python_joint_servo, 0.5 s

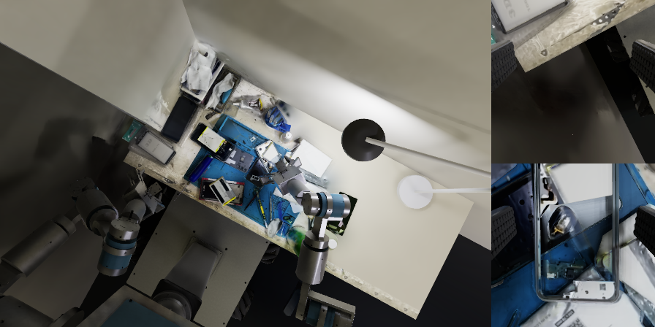R joints 148 -91 -114 -52 33 89 -33, 574 -75 36, 21 30 -93, 82 -57 0, 86. L joints 43 93 -31 -115 -40 146 -51, 317 255 148, 14 26 -95, -47 -83 -30, 86. Camera 478 -9 1098, 4 2 -100, 48 -88 0
right.servo_j([2.580, -1.591, -1.988, -0.914, 0.568, 1.552, -0.582])
right.gripper.move(0.086)
left.servo_j([0.754, 1.631, -0.543, -2.010, -0.691, 2.556, -0.898])
left.gripper.move(0.086)

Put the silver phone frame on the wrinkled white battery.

right.servo_j([2.580, -1.600, -1.989, -0.855, 0.572, 1.507, -0.632])
right.gripper.move(0.088)
left.servo_j([0.747, 1.635, -0.537, -2.003, -0.689, 2.554, -0.897])
